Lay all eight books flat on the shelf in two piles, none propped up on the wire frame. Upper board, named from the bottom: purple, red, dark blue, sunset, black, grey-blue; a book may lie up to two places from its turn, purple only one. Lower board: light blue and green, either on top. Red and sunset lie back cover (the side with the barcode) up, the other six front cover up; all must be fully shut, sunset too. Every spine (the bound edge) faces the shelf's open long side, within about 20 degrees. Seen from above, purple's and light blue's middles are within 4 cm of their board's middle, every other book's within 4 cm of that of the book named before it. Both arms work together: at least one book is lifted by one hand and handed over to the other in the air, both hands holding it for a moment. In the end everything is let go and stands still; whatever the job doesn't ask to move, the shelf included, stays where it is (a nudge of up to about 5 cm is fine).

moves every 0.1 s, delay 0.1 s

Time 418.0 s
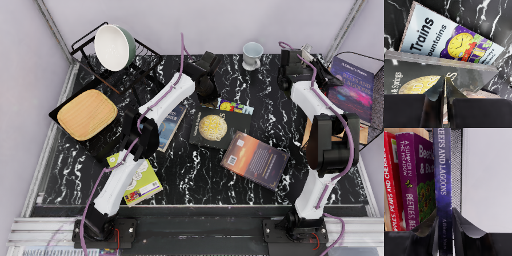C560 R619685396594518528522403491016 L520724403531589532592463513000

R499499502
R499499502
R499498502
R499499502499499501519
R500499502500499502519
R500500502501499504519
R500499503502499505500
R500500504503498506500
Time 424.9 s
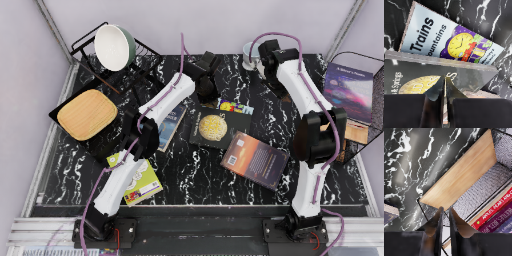C560 R582705395537589528573454550006 L520724403531589532592463513000

R475521473479481521500
R475520472479481521500
R472519470478481521500
R470519468477481521500
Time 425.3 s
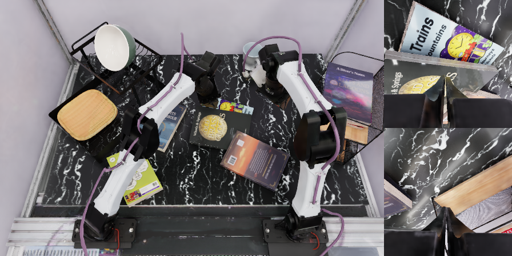C560 R576711390518597517570475567000 L520724403531589532592463513000

R468521466476481521500
R466524465475481521500
R468534466476483519500
R468543467477484518500
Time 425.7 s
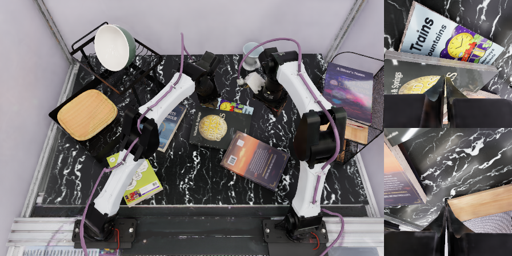C560 R569713383502600504561496579000 L520724403531589532592463513000

R475537474481488514500
R481526483487492511500
R486514493493495508500
R489510494494497507500
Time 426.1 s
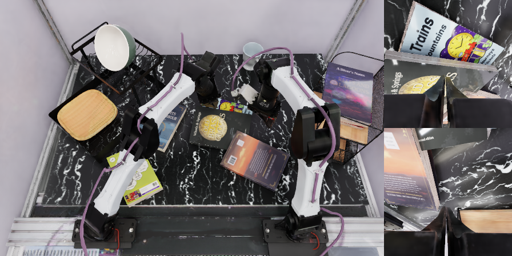C560 R565721377495599490554511584000 L520724403531589532592463513000

R490510494494497506500
R490509494494497506500
R491519494494498505500 L499506499497497498500
R493527494495499504500 L499513498494493496500
